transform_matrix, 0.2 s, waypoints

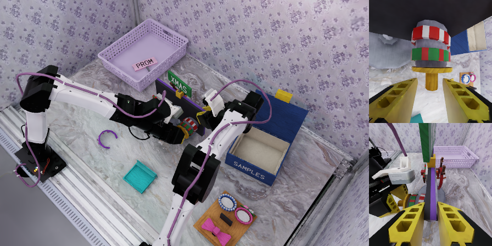R 448 -90 176, -2 88 -47, 100 2 0, 19. L 350 -61 99, 49 -42 -76, 2 -87 49, 42. Camera -68 -481 1057, 42 38 -82, 67 -74 -1
right matrix: -0.014 1.000 -0.016 0.448 0.474 0.020 0.880 -0.090 0.880 0.004 -0.474 0.176; gripper: 0.019
left matrix: 0.873 0.019 0.487 0.350 0.255 -0.870 -0.423 -0.061 0.415 0.493 -0.764 0.099; gripper: 0.042

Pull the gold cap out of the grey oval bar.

right matrix: -0.012 1.000 -0.012 0.449 0.478 0.016 0.878 -0.090 0.878 0.005 -0.479 0.176
left matrix: 0.862 0.007 0.508 0.359 0.259 -0.866 -0.428 -0.061 0.436 0.500 -0.748 0.106
